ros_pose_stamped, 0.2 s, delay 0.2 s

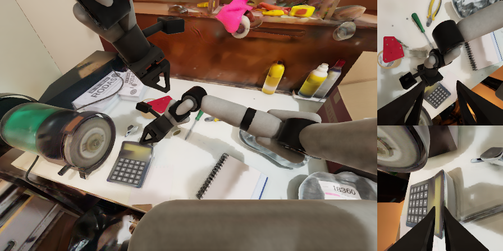R 414 227 75, -22 76 -61, 86 -15 -49, 13. L 401 131 318, 25 -34 -91, -82 -58 -1, 50. Base. Camera 63 60 517, 70 0 -72, 0 -100 0
right_pose: {position: {x: 0.4143, y: 0.2271, z: 0.0750}, orientation: {x: -0.746, y: -0.501, z: -0.135, w: 0.418}}
right_gripper: {position: 0.0126}
left_pose: {position: {x: 0.4011, y: 0.1308, z: 0.3185}, orientation: {x: 0.867, y: -0.449, z: 0.193, w: 0.096}}
left_gripper: {position: 0.0500}
base: {forward: 0.0000, left: 0.0000, turn_left: 0.000}

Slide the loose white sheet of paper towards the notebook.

right_pose: {position: {x: 0.4032, y: 0.1649, z: 0.1181}, orientation: {x: -0.767, y: -0.473, z: -0.153, w: 0.406}}
right_gripper: {position: 0.0000}
left_pose: {position: {x: 0.4013, y: 0.1307, z: 0.3184}, orientation: {x: 0.867, y: -0.449, z: 0.193, w: 0.096}}
left_gripper: {position: 0.0495}
base: {forward: -0.0002, left: -0.0002, turn_left: 0.000}
